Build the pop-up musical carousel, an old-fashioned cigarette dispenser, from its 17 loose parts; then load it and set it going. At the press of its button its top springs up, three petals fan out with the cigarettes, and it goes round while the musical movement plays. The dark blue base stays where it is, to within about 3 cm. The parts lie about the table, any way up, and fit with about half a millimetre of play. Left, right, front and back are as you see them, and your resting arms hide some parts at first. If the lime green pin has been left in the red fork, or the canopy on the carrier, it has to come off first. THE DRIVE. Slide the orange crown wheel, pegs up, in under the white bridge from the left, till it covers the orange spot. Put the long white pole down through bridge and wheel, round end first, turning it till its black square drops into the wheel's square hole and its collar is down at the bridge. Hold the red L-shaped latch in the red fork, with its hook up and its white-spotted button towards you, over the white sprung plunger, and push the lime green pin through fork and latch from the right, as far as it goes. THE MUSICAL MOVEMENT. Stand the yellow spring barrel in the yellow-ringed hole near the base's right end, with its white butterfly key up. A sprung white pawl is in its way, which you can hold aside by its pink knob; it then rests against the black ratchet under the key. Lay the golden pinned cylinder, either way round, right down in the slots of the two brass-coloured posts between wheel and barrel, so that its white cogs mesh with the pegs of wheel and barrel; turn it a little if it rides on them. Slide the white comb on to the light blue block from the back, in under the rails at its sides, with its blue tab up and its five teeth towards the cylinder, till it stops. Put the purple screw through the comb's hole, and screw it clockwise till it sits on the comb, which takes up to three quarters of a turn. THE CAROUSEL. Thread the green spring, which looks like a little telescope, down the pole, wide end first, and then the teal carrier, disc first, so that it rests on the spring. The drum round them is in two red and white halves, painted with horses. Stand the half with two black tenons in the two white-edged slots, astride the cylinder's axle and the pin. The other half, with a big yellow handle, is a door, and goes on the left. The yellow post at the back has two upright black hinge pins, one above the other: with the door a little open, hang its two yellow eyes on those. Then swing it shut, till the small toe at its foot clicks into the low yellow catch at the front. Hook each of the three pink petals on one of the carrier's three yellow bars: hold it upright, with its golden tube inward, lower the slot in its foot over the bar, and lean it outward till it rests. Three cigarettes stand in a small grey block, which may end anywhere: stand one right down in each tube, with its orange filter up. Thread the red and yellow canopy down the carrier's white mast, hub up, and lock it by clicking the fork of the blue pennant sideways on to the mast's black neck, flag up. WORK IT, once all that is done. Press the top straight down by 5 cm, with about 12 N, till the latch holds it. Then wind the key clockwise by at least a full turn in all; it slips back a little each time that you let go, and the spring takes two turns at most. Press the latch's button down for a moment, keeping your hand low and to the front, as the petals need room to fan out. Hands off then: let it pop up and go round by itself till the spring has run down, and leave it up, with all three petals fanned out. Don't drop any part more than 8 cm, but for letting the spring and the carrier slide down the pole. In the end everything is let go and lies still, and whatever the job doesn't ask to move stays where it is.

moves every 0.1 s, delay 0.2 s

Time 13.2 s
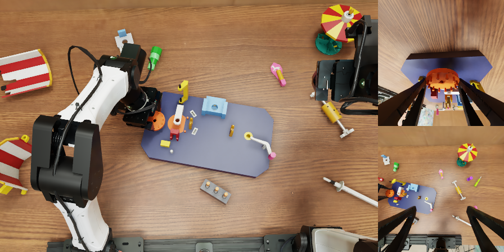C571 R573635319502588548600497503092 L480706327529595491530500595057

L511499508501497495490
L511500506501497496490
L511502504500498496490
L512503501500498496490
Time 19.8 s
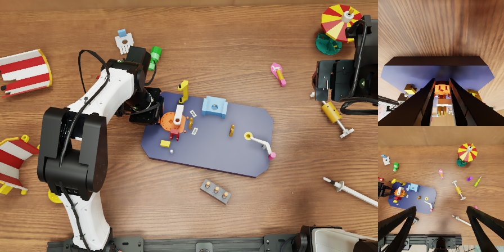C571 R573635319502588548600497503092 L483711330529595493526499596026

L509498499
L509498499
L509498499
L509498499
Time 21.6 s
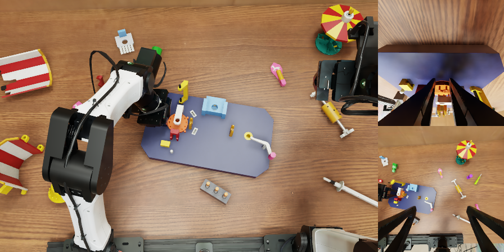C571 R575638318503590544600500494092 L486711328528596491525501597026

R519527480490525507500 L486461506512506493500
R518527480490525507500 L488456500517511491500
R518528480490525507500 L491459491519515490500
R518528480490526507494 L495465485520517490500
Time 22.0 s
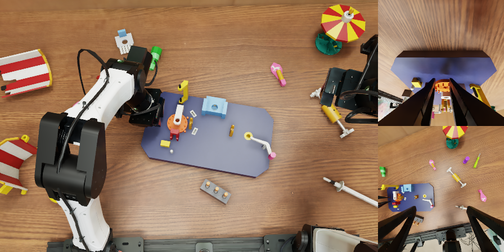C571 R581647313505594533596505471092 L481705327530595495529496596026

R518528480490526507494 L497467485521518490500
R517528480490525507489 L497467484521518491500
R516528480490525507492 L497468484521518492500
R515527480491525508489 L497468484522518493500
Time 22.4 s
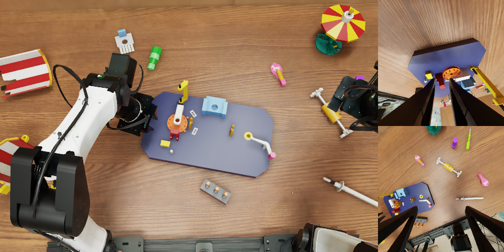C571 R587655309506597522585506447082 L478697320537593507542477588026

R515527481491525508492 L497469484523518494500
R515528482491525508489 L497469485524518496500
R514528483491525508492 L497470484524518497500
R513530484491525508489 L497471484524518498500
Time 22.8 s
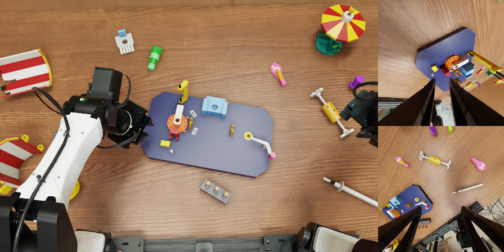C571 R593663303505599511568505427068 L477690314543588520554458573026

R513531484490524508492 L497472484524517499500
R513533484489524508489 L498472485524517500500
R513533483489525509492 L498472485524517501500
R513532483489525509489 L498473484524517503500
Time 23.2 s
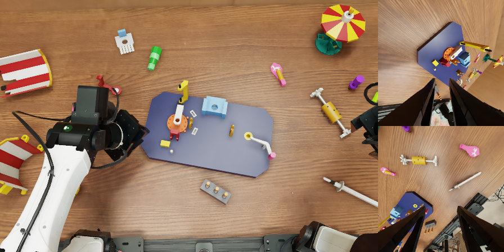C571 R599670298500600503548502412054 L475683308547583532564444553026

R513532483489525509492 L497474483524516504500
R512532483489524508489 L497474483524516505500
R511532482489524508492 L497476483524515505500
R511531482489525509492 L498477482523515506500
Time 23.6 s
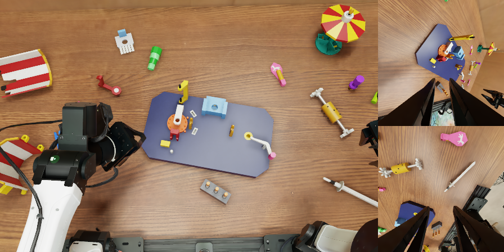C571 R605679294493600494525496403040 L473676302548575544572437529026

R511531481489525509495 L498478481522515507500
R510532482489525509500 L498478481522515509500
R509532481489524509500 L498478481522514510500
R509532481489524509500 L498478481523514511500
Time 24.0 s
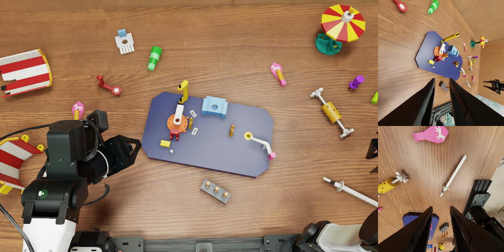C571 R611687289484598488500487401032 L472671296549568555579439505026

R509531481488525509500 L498479481522513511500
R509531481488525509500 L498480482522513512500
R508532481488525509500 L499481482522513513500
R501537482490520508500 L499481482521512513500
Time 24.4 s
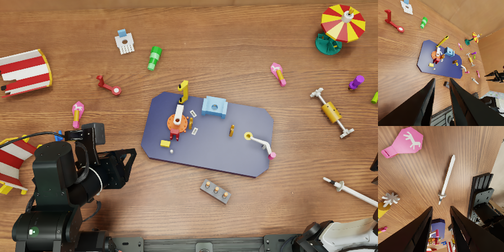C571 R616696284474595483478477405032 L470664290548560565585450484026

R492541484492515507500 L499482483519511513500
R487535486494510506500 L500485487516510511500
R487522489495507506500 L501481486517510512500
R490511492496505505500 L501478483519511513500
